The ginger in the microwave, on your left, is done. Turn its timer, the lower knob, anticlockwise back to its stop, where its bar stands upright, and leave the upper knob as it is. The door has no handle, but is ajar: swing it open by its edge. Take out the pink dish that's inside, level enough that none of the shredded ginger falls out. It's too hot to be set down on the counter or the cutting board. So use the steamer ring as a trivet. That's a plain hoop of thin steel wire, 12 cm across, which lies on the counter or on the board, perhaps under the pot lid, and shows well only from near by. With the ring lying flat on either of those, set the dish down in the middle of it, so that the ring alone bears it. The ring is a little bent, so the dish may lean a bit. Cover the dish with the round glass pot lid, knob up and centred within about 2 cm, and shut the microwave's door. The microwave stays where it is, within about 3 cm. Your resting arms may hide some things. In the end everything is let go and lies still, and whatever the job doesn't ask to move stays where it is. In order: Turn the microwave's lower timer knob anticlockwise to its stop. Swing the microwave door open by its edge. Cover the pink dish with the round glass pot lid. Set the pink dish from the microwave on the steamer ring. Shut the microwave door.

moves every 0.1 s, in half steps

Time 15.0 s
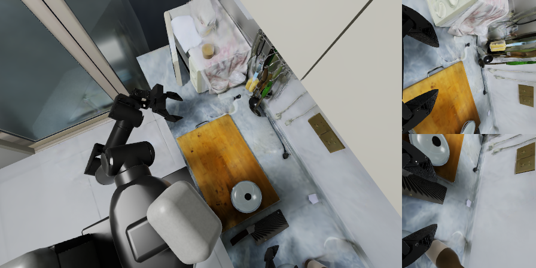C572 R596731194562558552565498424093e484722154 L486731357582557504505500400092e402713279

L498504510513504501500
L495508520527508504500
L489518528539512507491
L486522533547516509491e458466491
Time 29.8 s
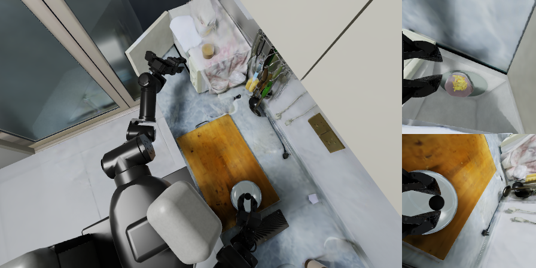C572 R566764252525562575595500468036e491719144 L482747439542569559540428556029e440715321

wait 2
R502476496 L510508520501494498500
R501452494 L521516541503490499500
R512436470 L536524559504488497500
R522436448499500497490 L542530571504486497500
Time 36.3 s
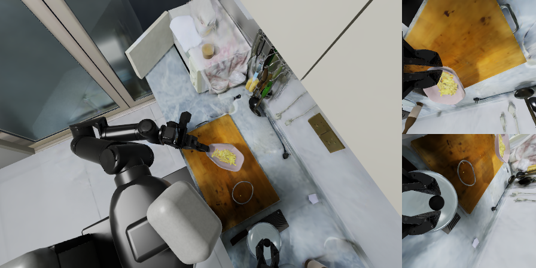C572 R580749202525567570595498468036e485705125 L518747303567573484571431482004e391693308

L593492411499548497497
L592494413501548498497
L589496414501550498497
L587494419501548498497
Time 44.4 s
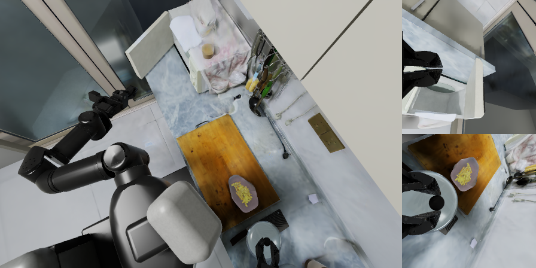C572 R578743205525567570595498468036e487706125 L413740397528556578519417552000e374671269

R477442577502486496490 L385496576506472496500e497504539
R463464606502480496490 L395496592505474498500e498510556
R460484618502478496490 L405498599504478500500
R453498624501476498490 L420494613505480498500
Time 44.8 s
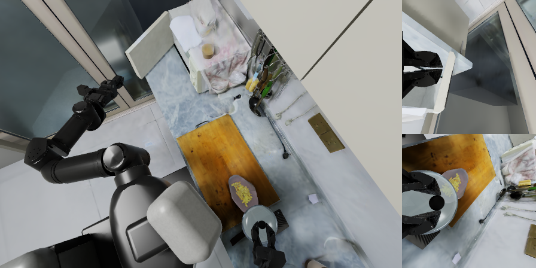C572 R572738225517566573598497480036e498708127 L393739415515553584509415552000e374674280

R455498625501476498490 L430492620504482500500
R459508615501478498490 L457492624504486500500e529548598
R463520606502482496490 L474494625504488500500e541552601
R470542583501490498490 L521494611504492497500
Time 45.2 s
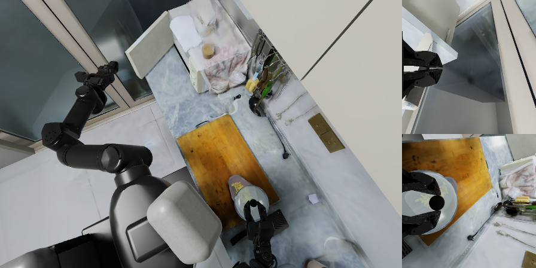C572 R565741247509565575600495492036e511712135 L385739438507551586504414551000e380681299

R471552570502492501490 L554494596
R478556552 L569498574
R480554542 L560500559e539524554
R488534521 L532502531e526522525
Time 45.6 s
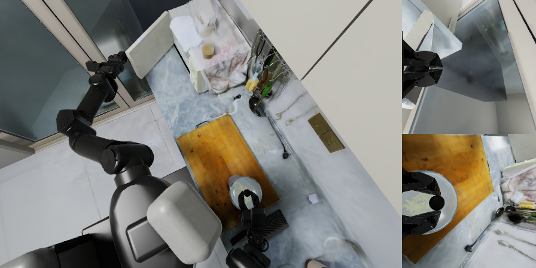C572 R561750256507565576600495495036e511715139 L396738452506550586504414550000e386684312

R492512507 L513500510
hold
hold
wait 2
R502516501 L523502484
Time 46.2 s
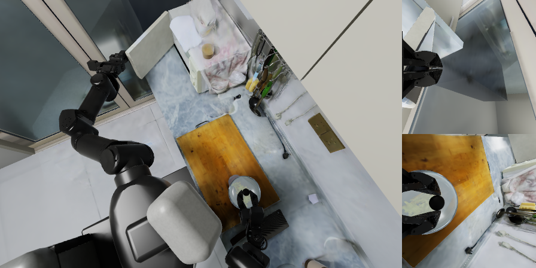C572 R561751257507565576600495495036e511716140 L397738452506550586504414550000e387686312

R503532499 L548500468501502498500
R499536497 L577500454501506498500
R496530498 L586498450501508498500
R496516500499500502514 L601498446501510498500
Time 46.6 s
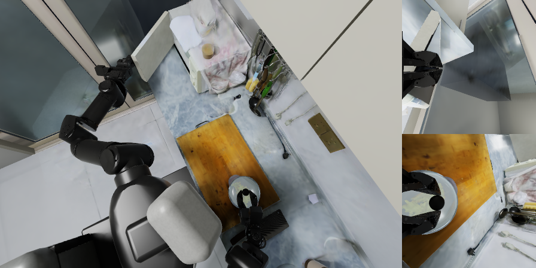C572 R561756257507565576600495495036e509716140 L411738444508550586504413550000e386689305

R496508498499500502508 L603500445500508500500
R498502499500500500517 L613502447498510499500
R498504499500500500512 L622500451499512497500e516532485
R496486480497502501509 L627500460501512498500e522534499
